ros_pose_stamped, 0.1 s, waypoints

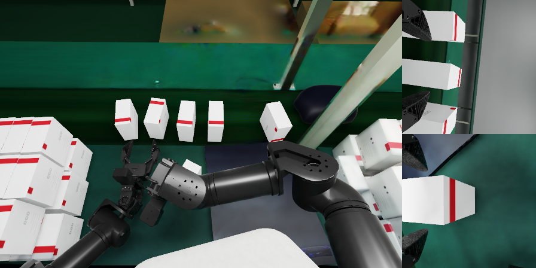R 380 80 96, 22 -11 -97, 46 89 0, 92. L 553 250 109, 100 -2 -2, -2 -100 8, 83. Camera 152 17 856, 50 0 -87, 1 -100 0
right_pose: {position: {x: 0.3801, y: 0.0801, z: 0.0957}, orientation: {x: 0.235, y: 0.964, z: -0.029, w: 0.124}}
right_gripper: {position: 0.0924}
left_pose: {position: {x: 0.5535, y: 0.2501, z: 0.1090}, orientation: {x: 0.715, y: 0.019, z: 0.698, w: 0.035}}
left_gripper: {position: 0.0829}

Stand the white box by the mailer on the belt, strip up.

right_pose: {position: {x: 0.3802, y: 0.0802, z: 0.0970}, orientation: {x: 0.239, y: 0.963, z: -0.032, w: 0.123}}
right_gripper: {position: 0.0502}
left_pose: {position: {x: 0.5542, y: 0.2502, z: 0.1088}, orientation: {x: 0.716, y: 0.018, z: 0.697, w: 0.035}}
left_gripper: {position: 0.0844}
